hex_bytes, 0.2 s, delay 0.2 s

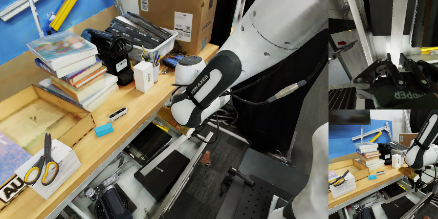R 89 633 512, 4 100 1, -71 2 70, 26. Camera 935, 0 69 72, 100 0 0

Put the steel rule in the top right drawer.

5649188087FD80D7B3FFD
